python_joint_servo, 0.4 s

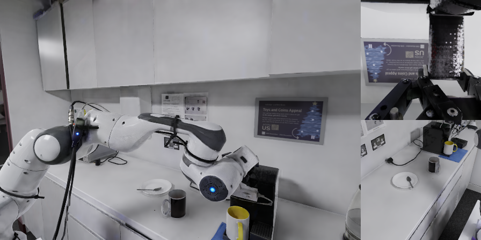R joints -48 34 -10 -77 106 117 -114, 635 -577 328, 100 6 -2, -6 100 -3, 45. Camera -84 -778 559, 80 59 -12, 59 -81 0
arm.servo_j([-0.830, 0.589, -0.178, -1.351, 1.851, 2.037, -1.988])
arm.gripper.move(0.045)

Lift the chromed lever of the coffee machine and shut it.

arm.servo_j([-0.813, 0.609, -0.182, -1.314, 1.830, 2.071, -1.934])
arm.gripper.move(0.005)
